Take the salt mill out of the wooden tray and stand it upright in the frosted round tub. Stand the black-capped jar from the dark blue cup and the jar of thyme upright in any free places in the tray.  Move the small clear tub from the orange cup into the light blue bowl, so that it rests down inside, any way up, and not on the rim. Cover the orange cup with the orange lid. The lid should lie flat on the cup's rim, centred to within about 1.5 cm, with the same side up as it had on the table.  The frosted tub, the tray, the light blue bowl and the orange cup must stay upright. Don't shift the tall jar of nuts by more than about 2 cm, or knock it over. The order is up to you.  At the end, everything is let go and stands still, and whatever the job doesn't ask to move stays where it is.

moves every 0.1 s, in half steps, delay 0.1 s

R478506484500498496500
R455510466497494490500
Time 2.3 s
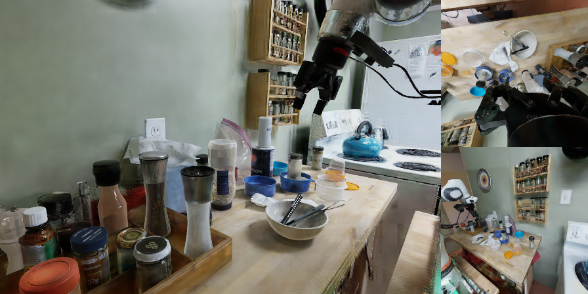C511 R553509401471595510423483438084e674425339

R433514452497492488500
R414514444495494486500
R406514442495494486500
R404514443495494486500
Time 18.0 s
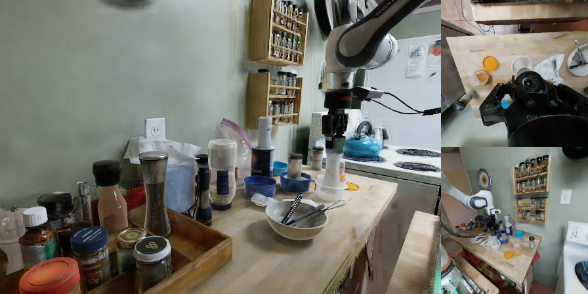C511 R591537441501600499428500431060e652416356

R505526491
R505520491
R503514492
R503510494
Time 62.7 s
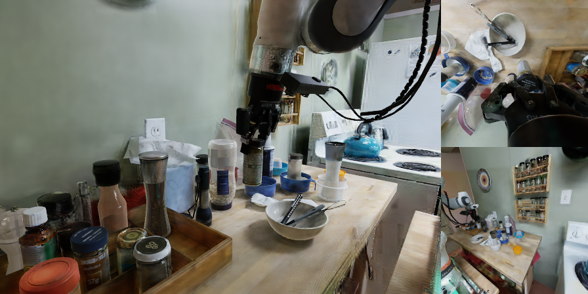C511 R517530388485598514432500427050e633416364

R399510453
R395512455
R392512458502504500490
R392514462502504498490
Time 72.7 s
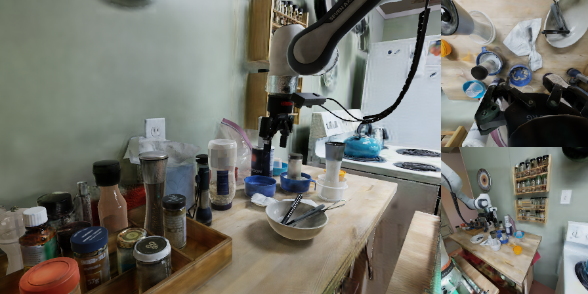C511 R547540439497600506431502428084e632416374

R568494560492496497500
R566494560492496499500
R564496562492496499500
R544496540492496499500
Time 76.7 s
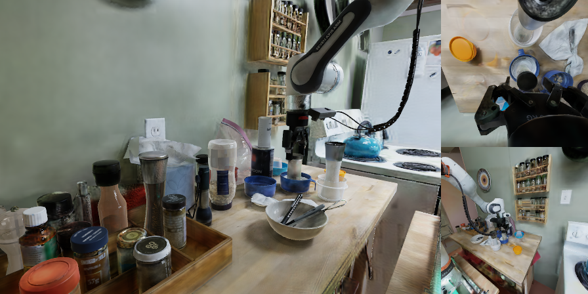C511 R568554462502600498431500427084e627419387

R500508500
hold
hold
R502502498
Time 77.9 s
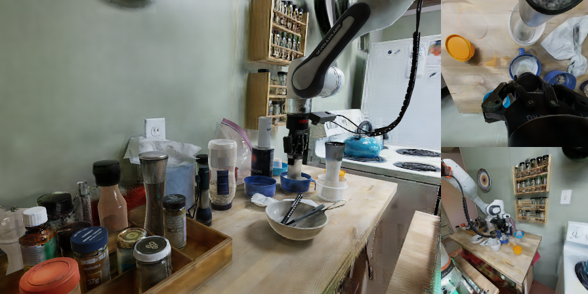C511 R568555462500600500431500427049e626420387

R500496498500500500460
hold
hold
hold
hold
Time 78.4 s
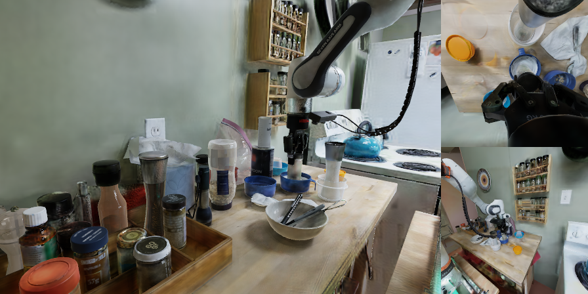C511 R568554462500600500431500427049e627419386

R500486500
R500470500
R500444498
R500422498
R493396491
R484380483
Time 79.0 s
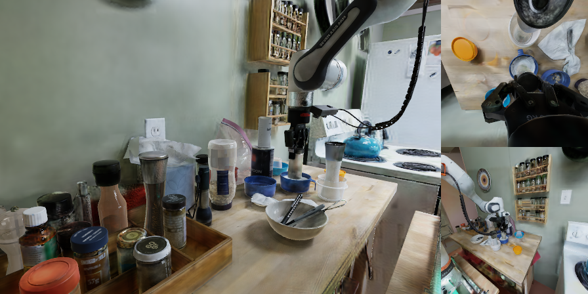C511 R568546461500600500431500427049e631418382

R470386463
R461398445
R454428432
R451454426
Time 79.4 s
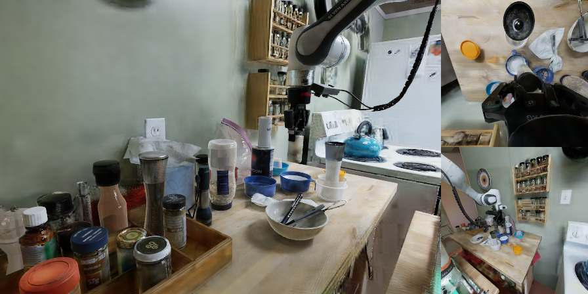C511 R563529452499600500432499426049e637415374

R449478424
R451496424500502498490
R453506422
R455510422
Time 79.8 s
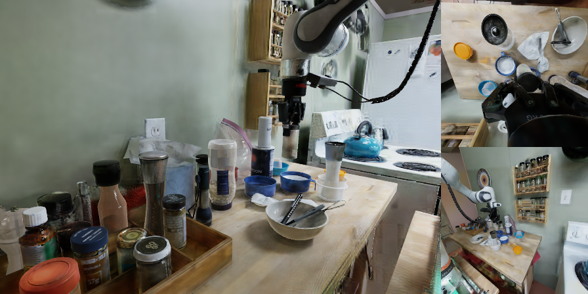C511 R556528442500600500433500426049e639415370

R455510422
R453510422
R451508422
R449508422
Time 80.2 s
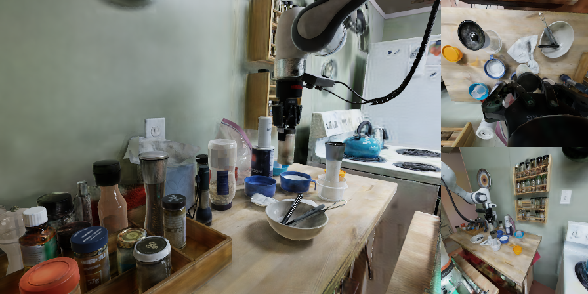C511 R549529429501600499433500425049e639415368

R447508423502502502490
R445510425
R443510425
R443512425
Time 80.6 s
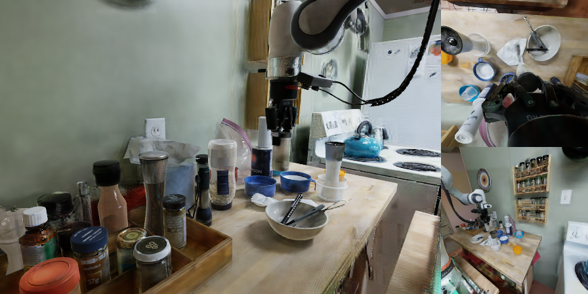C511 R542530416501600500434500425049e638415366

R441514427
R439516427
R435518428
R431518426
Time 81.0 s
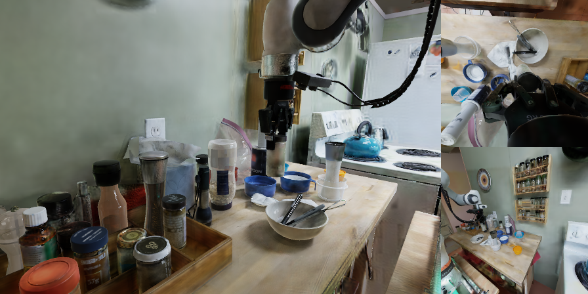C511 R536531404501600501434501425049e637415365

R425518427
R421516427
R417516429
R415516429
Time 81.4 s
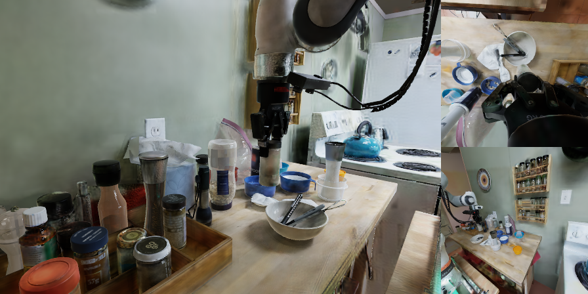C511 R529532392500600501434501425049e634415365

R413516432
R411516432500502500490
R410518434
R408518434
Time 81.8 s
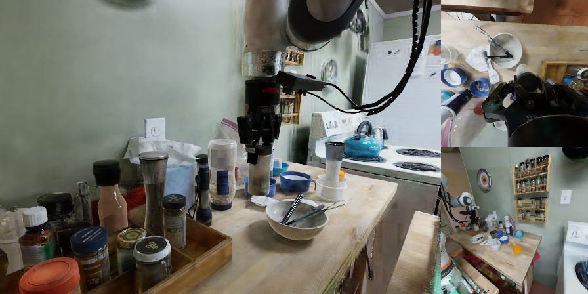C511 R520533379500600500434500425049e627417366

R406520436
R404520439500502498490
R400520441
R398520443500500498490
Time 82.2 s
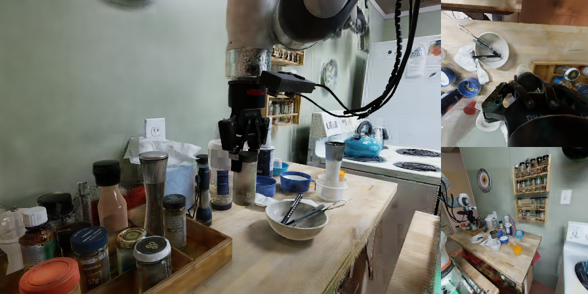C511 R511534370499600500434500424049e620419368

R420518463
R425518469
R429518474
R431516474
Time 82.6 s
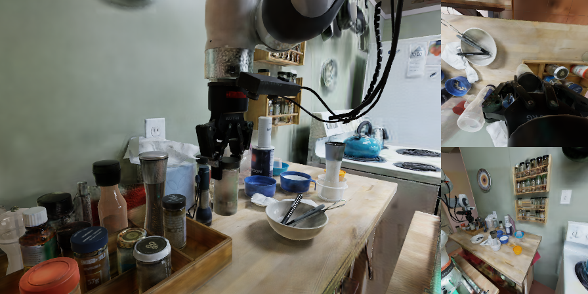C511 R503536363499600500435499424049e613421371

R442516481
R448518483
R455520486
R457520486
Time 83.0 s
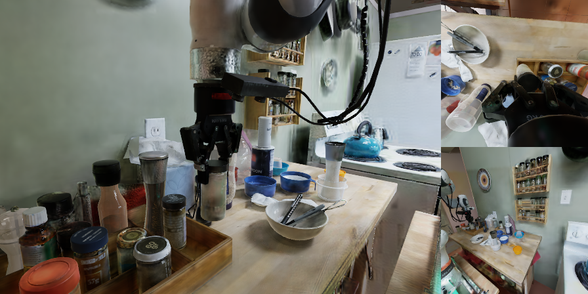C511 R498536360499600499435499424049e608424372

R459518488
R461518490
R463518491
R465518493
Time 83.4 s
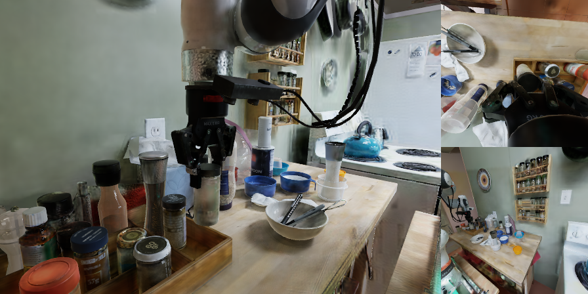C511 R495537357499600499435499424049e605425372

R465518493
R470516497
R474514500
R478514502
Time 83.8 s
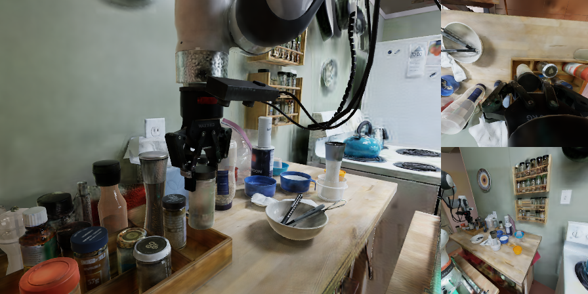C511 R493538356499600499435499424049e603427372

R480512504
R482512504
R486510503
R490506503
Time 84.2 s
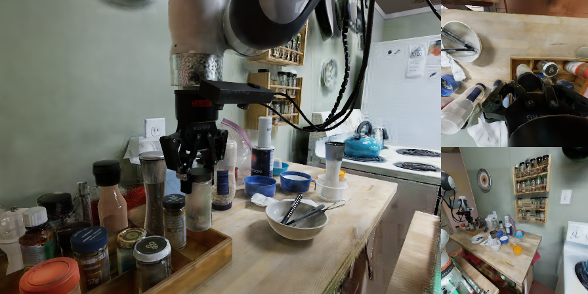C511 R491540356500600500434500424049e600428373

R496500502
hold
R504496502
R504496502
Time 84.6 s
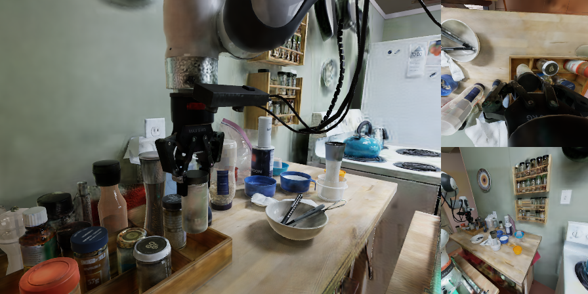C511 R490540356500600500434500425049e599429373

R506496501
R506496501
R506496501
R506496501
R506496501
R506496501
R506498501
R506500499
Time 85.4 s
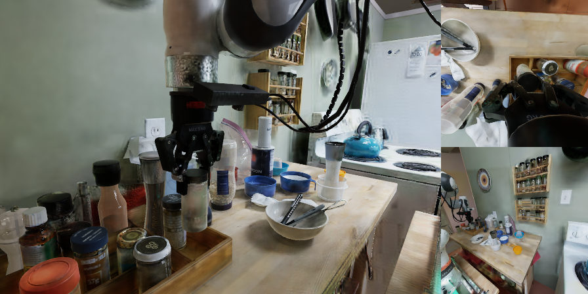C511 R490539356500600500434500425049e599429373

R506502499
R504504500
hold
hold
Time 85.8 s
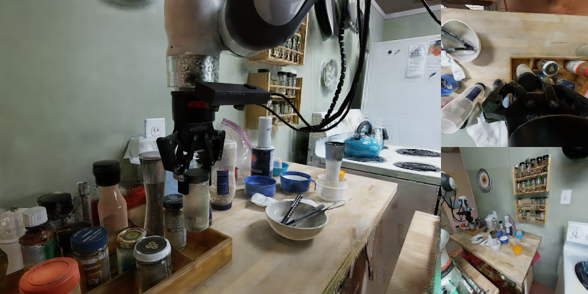C511 R491540356501600501434501425049e600429373

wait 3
R498526498
R500552498
R500570496
R496582496
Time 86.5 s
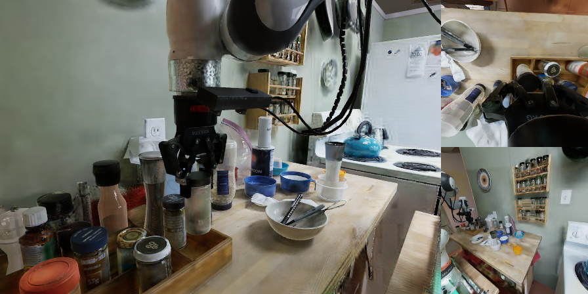C511 R492543356501600500434501425049e599429373

R492580497
R488572497
R486560495
R486550495
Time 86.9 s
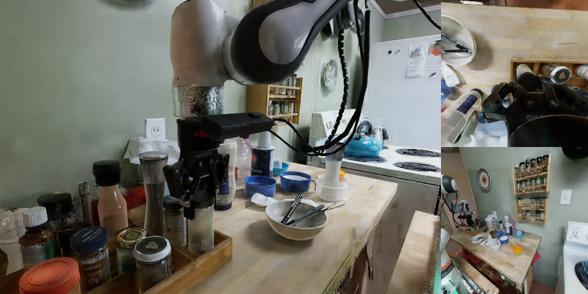C511 R493553356501600500434501424049e596431374

R486534495
R486524497
R486516497
R486512497
